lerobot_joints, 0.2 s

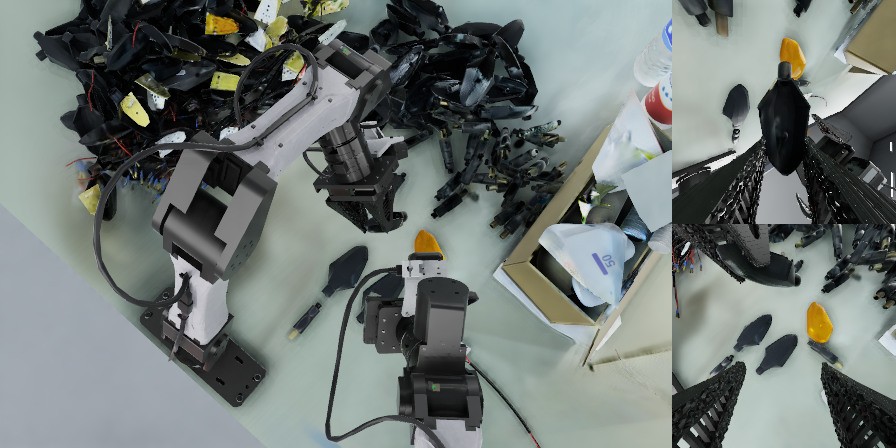R joints 39 73 42 -26 -9 0, 232 18 96, 33 46 -82, 67 -73 -13, 81. L joints 5 111 84 -86 40 -6, 286 114 118, -26 -67 -70, 41 -73 55, 37. Camera 77 6 1052, 18 15 -97, 65 -76 0
{"right_j1.pos": 38.6, "right_j2.pos": 72.8, "right_j3.pos": 42.4, "right_j4.pos": -25.9, "right_j5.pos": -9.1, "right_j6.pos": 0.3, "right_grip.pos": 86, "left_j1.pos": 4.6, "left_j2.pos": 111.1, "left_j3.pos": 83.5, "left_j4.pos": -85.6, "left_j5.pos": 40.4, "left_j6.pos": -6.4, "left_grip.pos": 39}

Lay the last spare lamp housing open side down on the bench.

{"right_j1.pos": 31.0, "right_j2.pos": 65.9, "right_j3.pos": 35.4, "right_j4.pos": -13.9, "right_j5.pos": -20.2, "right_j6.pos": -15.5, "right_grip.pos": 87, "left_j1.pos": 2.2, "left_j2.pos": 111.5, "left_j3.pos": 84.2, "left_j4.pos": -89.1, "left_j5.pos": 49.1, "left_j6.pos": -18.3, "left_grip.pos": 27}
